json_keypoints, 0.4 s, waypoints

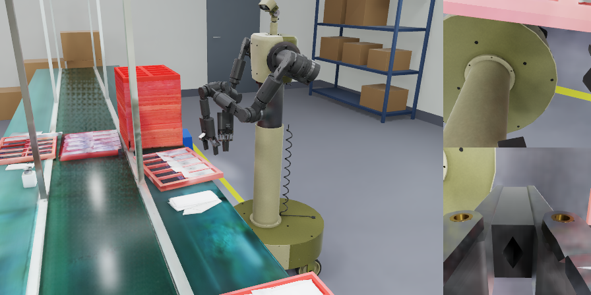R 307 7 94, 4 28 -96, 91 38 15, 0. L 394 49 94, -13 -6 -99, 43 -90 0, 78. Base. Camera 691 2018 849, -17 -92 -34, -98 18 0
{"right": {"points": [301.6, -26.7, 209.2, 297.7, 3.4, 92.7, 316.0, 11.0, 95.8]}, "left": {"points": [409.4, 56.3, 212.7, 415.3, 5.3, 93.7, 373.0, 93.3, 94.0]}, "base": [0.0, 0.0, 0.000]}

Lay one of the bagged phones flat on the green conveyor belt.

{"right": {"points": [301.5, -26.8, 209.2, 297.6, 3.4, 92.7, 315.8, 11.0, 95.8]}, "left": {"points": [409.7, 56.6, 212.8, 415.5, 5.3, 94.0, 373.3, 93.4, 94.1]}, "base": [15.3, -12.2, -0.012]}
